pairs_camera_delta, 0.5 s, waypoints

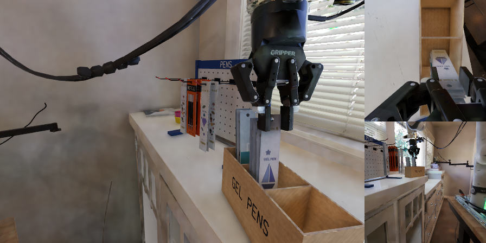R 143 2 304, 2 99 10, -99 4 -15, 33. Camera 272, 0 -96 -27

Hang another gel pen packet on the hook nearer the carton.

position x=-1 y=-50 z=-10 rotation rx=+0.1 ry=-0.2 rz=-0.3 grip=-15
